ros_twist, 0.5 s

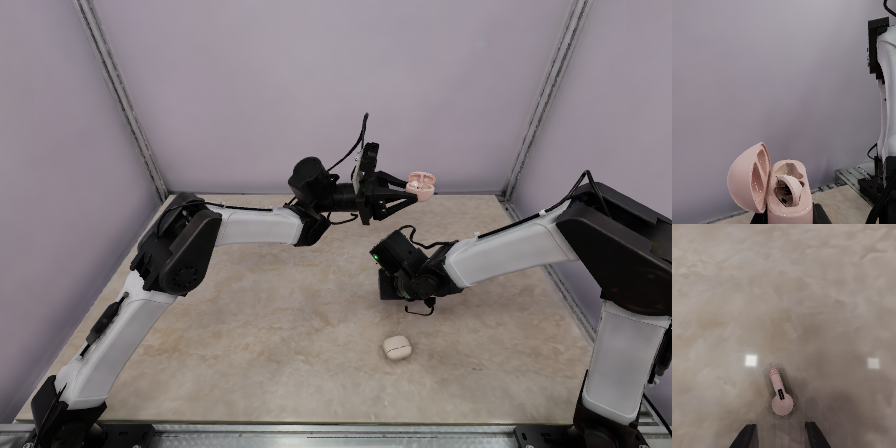R 329 -141 43, 65 5 -76, 6 -100 -1, 25. L 329 -142 292, -27 -93 25, -96 26 -9, 20. Camera -179 -11 642, 77 1 -64, 1 -100 -1

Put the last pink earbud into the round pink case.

right_twist: {linear: {x: 0.014, y: 0.001, z: -0.026}, angular: {x: -0.01, y: 0.01, z: -0.02}}
right_gripper: {position: 0.024}
left_twist: {linear: {x: 0.000, y: -0.001, z: -0.003}, angular: {x: 0.00, y: 0.00, z: 0.01}}
left_gripper: {position: 0.013}
